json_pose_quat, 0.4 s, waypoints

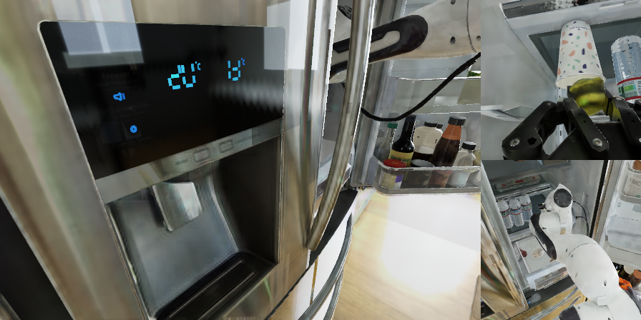R 830 -145 349, 77 -11 -62, 15 99 1, 36. Camera 272 547 497, 67 -61 -43, -69 -72 -5
{"arm": {"position": [0.830, -0.145, 0.349], "rotation": [0.432, 0.068, 0.899, -0.028], "gripper": 0.036}}

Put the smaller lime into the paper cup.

{"arm": {"position": [0.881, -0.149, 0.336], "rotation": [0.439, 0.067, 0.895, -0.031], "gripper": 0.020}}
